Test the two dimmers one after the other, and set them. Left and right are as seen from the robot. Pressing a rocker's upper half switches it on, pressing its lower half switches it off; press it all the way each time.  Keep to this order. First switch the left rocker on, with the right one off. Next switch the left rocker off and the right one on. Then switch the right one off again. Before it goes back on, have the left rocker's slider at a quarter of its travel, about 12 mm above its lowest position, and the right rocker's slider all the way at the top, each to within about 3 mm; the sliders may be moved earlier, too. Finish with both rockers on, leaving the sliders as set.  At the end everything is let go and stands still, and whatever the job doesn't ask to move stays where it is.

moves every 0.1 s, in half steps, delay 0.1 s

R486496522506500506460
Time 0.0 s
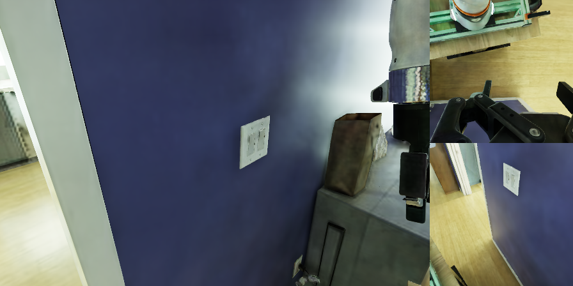C526 R579571329509595471427486433088e667518278

R472490544515500510460
R459484569521500516460
R453480584526500519460
R450476589526500519460
R450474594529500518460
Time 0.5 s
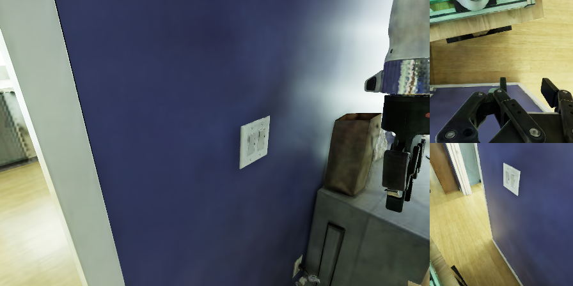C526 R573570337500598481427487433048e666517278

R449474595529500518460
R450476594529498518468
R450476594529498518478
R450476594529498518488
R450476594527500517500
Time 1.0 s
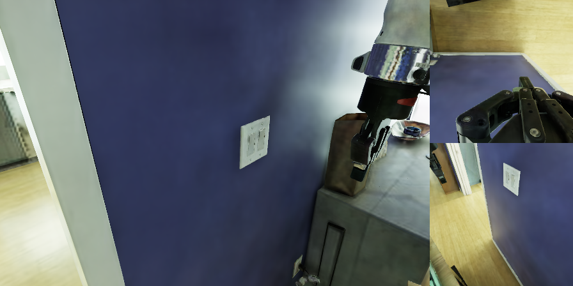C526 R561566354486599500428490431000e664516279

R450478594527500517500
R449478595529500518500
R450480594529500518500
R450482591529500518500
R450486591530498516500
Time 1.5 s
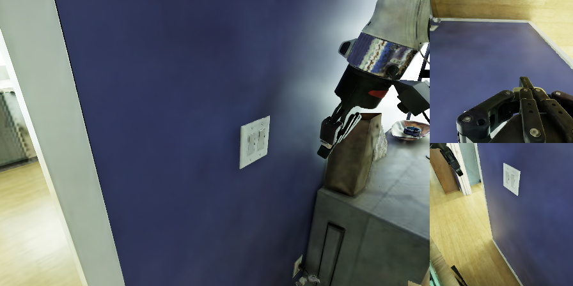C526 R552563368474595515429492430000e660514281

R450488589530498516500
R449490588530500516500
R450492586528500515500
R453494579527500514500
R466494564521500511500
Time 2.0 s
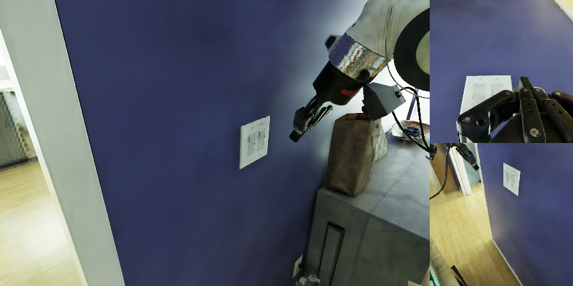C526 R540560384462587532429495430000e655512284

R471496555520498509500
R476494546517498507500
R480496542517498507500
R483496536515500506500
R487498534513500505500
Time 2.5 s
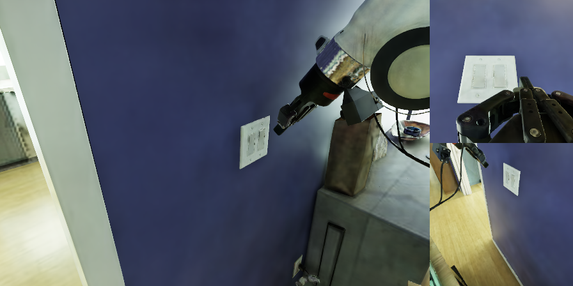C526 R534559391457581540429497429000e651510287

R492498528511500501500
R493498526511500501500
R491496525511500501500
R491496525510500503500
R492498523510500503500
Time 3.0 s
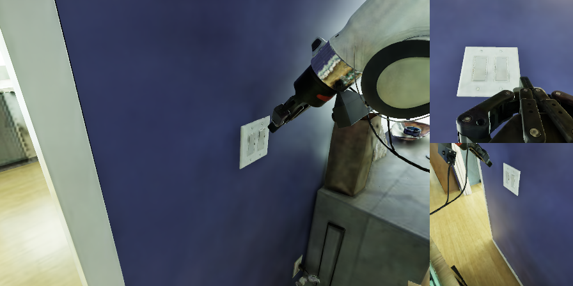C526 R531559394455578542429498429000e650509288

R497498519509500500500
R501498514507500499500
R503498511
R504496509
R504498509
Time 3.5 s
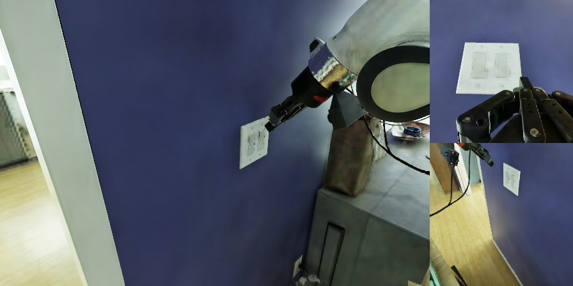C526 R530559395454577544429498429000e649509289

R504498509
R503498506
R503500504
hold
hold
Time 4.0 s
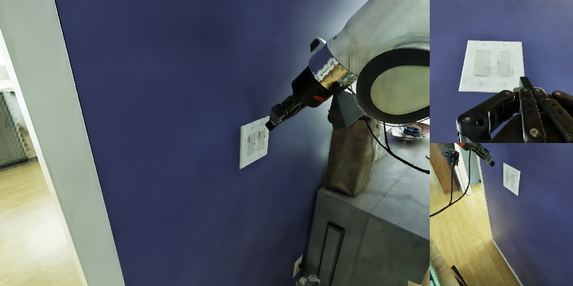C526 R531559396454576545429500429000e648509288

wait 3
R497516510498500499500
R492532519496500498500
R487556534
R483572545
R480572551
